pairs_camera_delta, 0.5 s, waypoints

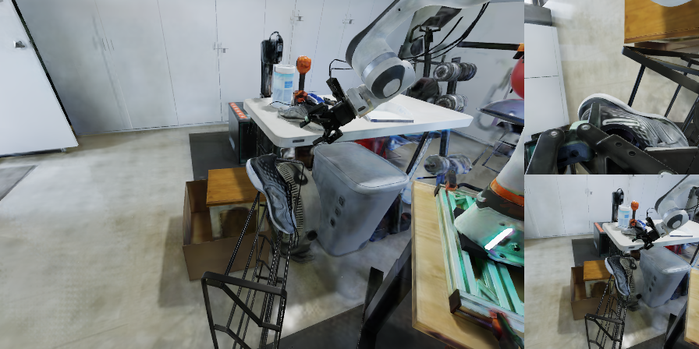R 157 -138 779, -79 47 40, 61 59 52, 87. Camera 370, 4 -83 -55

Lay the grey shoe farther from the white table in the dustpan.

position x=-10 y=+47 z=-53 rotation rx=-28.0 ry=-3.3 rz=+28.2 grip=+1
